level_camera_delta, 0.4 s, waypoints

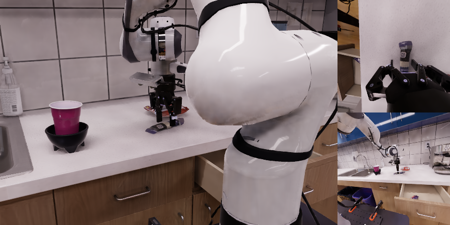R -10 354 1046, 3 100 -3, -66 4 75, 66. Camera 568, 0 29 96, 100 0 0

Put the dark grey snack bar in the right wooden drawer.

R495507507503501504456
